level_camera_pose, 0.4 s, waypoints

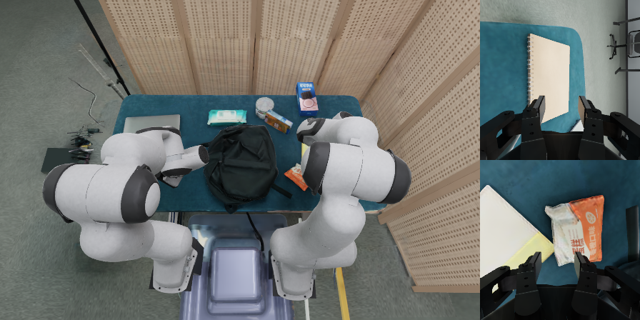R 324 1048 539, -19 98 -4, -76 -18 -63, 42. L -399 1003 455, -80 60 3, -59 -79 16, 42. Camera 1134, -1 89 46, 100 1 0
R581762385481598496424482437042 L400751364420560503441421516042

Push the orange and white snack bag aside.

R591772393501600500431500428042
